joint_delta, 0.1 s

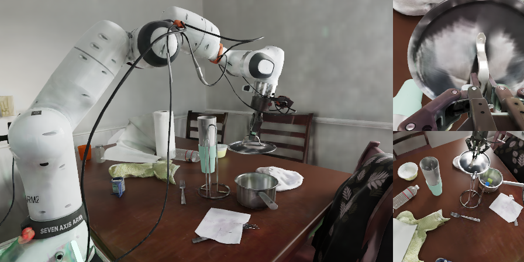R joints -16 39 4 -69 7 98 -141, 683 -121 214, -14 18 -97, -79 -62 0, 14. Camera -122 -620 443, 69 70 -21, 71 -71 -4

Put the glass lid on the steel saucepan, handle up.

R475426484377511547504486
